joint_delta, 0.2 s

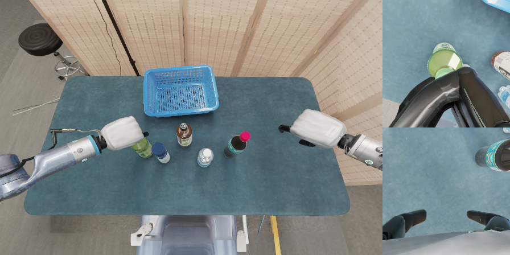R joints 21 -56 56 -64 -4 -52 -113, 447 -336 251, 1 0 -100, 53 85 0, 55, tips -12 93 120, -25 140 134, -27 83 82, -42 84 70, -57 82 62. L joints -58 -53 -1 -91 107 42 2, 438 199 195, 1 0 -100, 44 -90 0, 28, tips 15 98 114, 33 124 133, 32 80 80, 45 82 66, 61 82 59. Camera 264 -8 740, 38 1 -92, 4 -100 1

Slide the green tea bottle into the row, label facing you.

R500500500500500500500507t500500500i500500500 L499497502503507504497537t503492510i500512502
